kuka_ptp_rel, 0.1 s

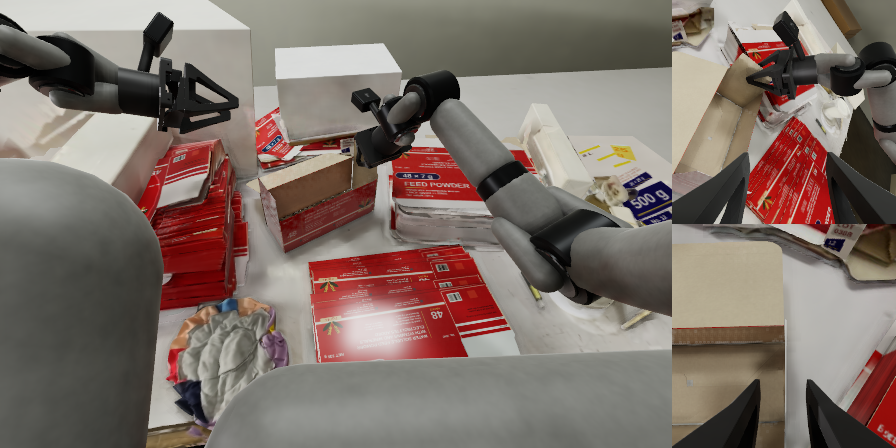R joints -32 8 -22 -90 28 74 0, 643 -32 119, 50 29 -82, 49 -87 -1, 28. L joints -24 62 3 -107 88 67 -39, 533 202 297, 31 -88 -35, -56 -47 68, 49. Torso joints 676. Base. Camera 59 61 543, 68 -4 -73, -4 -100 1

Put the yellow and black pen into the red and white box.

R: PTP_REL {A1 0.14, A2 0.23, A3 0.04, A4 -1.50, A5 0.10, A6 1.82, A7 -0.01}
R: GRIP(29.9)
L: PTP_REL {A1 0.00, A2 0.00, A3 -0.05, A4 0.02, A5 0.00, A6 0.00, A7 0.00}
L: GRIP(49.2)
